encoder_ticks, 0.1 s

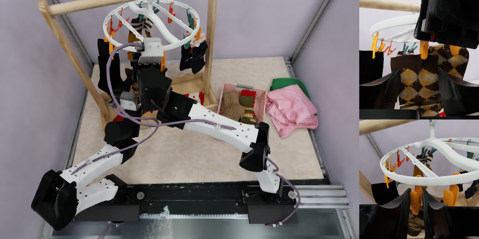R joints 69 119 129 3 58 0, 336 152 460, 98 18 9, 20 -96 -21, 22. L joints -34 60 28 69 -17 15, 317 170 388, 81 -18 56, -18 -98 -4, 69. Camera -158 16 955, 48 4 -88, 0 -100 -4
2837,3397,3512,2079,2707,2050,22,1664,2731,2367,2828,1857,2222,69

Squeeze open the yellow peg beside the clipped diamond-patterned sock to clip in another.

2837,3395,3506,2079,2705,2053,18,1664,2730,2364,2827,1855,2225,59
